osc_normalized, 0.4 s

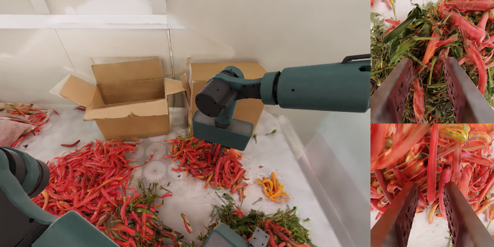R 766 -90 92, 10 -3 -99, -34 -94 -1, 20. L 513 -143 74, 42 -34 -84, -61 -79 1, 24. Base. Camera 426 0 559, 70 2 -71, 2 -100 -1

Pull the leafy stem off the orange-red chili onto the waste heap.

[-0.010, 0.006, 0.239, -0.004, 0.001, 0.008, 0.55, -0.006, -0.008, 0.114, -0.008, 0.002, -0.003, 0.46, 0.000, 0.000, 0.000]
